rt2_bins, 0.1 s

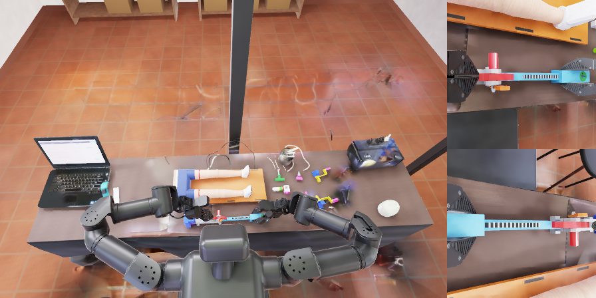R 299 -185 28, -1 54 -84, 100 1 -1, 30. L 298 55 79, 1 -51 -86, -100 -1 0, 0. Camera -82 -1 1339, 53 -2 -84, -4 -100 0

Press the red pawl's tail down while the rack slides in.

0 128 131 128 128 128 128 210 128 128 128 128 128 128 255
